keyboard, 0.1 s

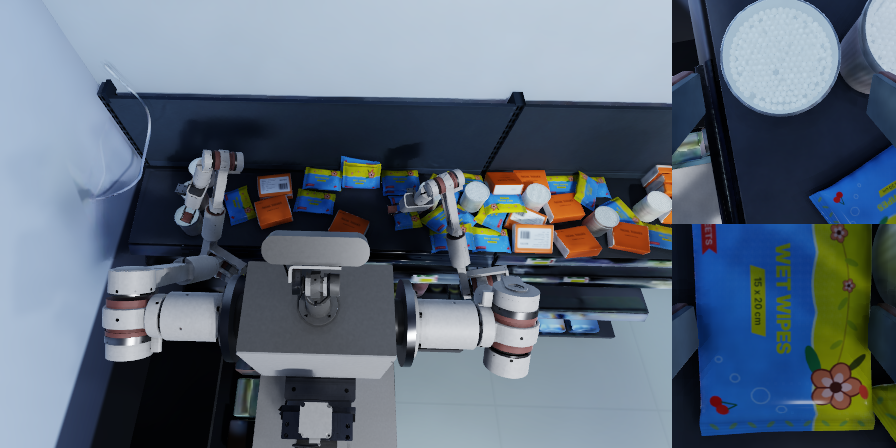R 238 1162 659, -4 95 32, 99 0 11, 78. L -432 1053 604, -41 91 9, 21 0 98, 77. Camera 1171, 0 88 47, 100 0 0

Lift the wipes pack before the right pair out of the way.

R> d1 r1 x13 L> z2
